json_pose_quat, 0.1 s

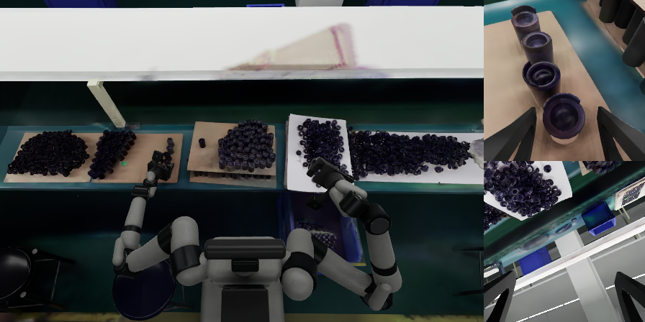R 275 -266 422, 79 -3 -61, 34 85 40, 89. L 509 354 33, 79 -32 -52, -38 -93 0, 53. Camera -117 17 1197, 48 -2 -88, -2 -100 1
{"right": {"position": [0.275, -0.266, 0.422], "rotation": [0.427, 0.251, 0.862, 0.108], "gripper": 0.089}, "left": {"position": [0.509, 0.354, 0.033], "rotation": [0.094, 0.855, -0.169, 0.481], "gripper": 0.053}}

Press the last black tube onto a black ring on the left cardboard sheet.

{"right": {"position": [0.275, -0.265, 0.424]}, "left": {"position": [0.509, 0.352, 0.034], "rotation": [0.097, 0.854, -0.171, 0.481], "gripper": 0.055}}
